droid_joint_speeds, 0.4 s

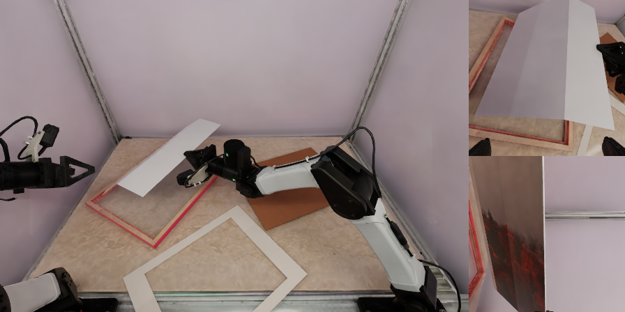R joints 53 135 95 41 -8 -91, 387 153 191, 48 88 0, -1 1 100, 2. L joints 33 56 60 -64 52 28, 243 400 259, 68 -49 -54, -33 -87 37, 90. Camera -174 3 649, 77 0 -64, 0 -100 -1

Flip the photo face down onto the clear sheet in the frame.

[0.06, 0.20, 0.09, 0.12, 0.04, -0.01, 1.00, 0.00, 0.00, 0.00, 0.00, 0.00, 0.00, 0.01]
